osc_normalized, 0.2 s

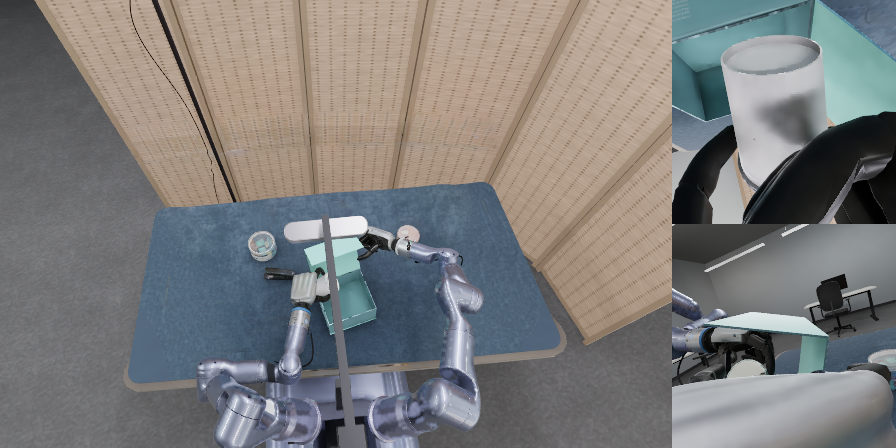R 519 -50 218, -30 95 10, 90 32 -30, 103, tips -17 67 142, -21 155 144, -31 82 98, -43 82 79, -60 84 69. L 412 50 169, 38 -69 -61, 92 24 30, 62, tips 1 78 136, 12 128 156, 20 80 98, 33 81 79, 48 86 68. Camera -102 9 1342, 54 0 -84, -4 -100 -2

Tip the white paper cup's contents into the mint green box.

[0.000, 0.000, 0.000, 0.000, 0.000, 0.000, -1.00, 0.000, 0.000, 0.000, 0.000, 0.000, 0.000, 0.000, 0.000, 0.000, 0.000, 0.000, 0.000, 0.000, 0.000, 0.000, 0.004, -0.030, -0.032, 0.209, -0.089, -0.104, -0.16, 0.000, 0.000, 0.000, 0.000, 0.000, 0.000, 0.000, 0.000, 0.000, 0.000, 0.000, 0.000, 0.000, 0.000, 0.000]
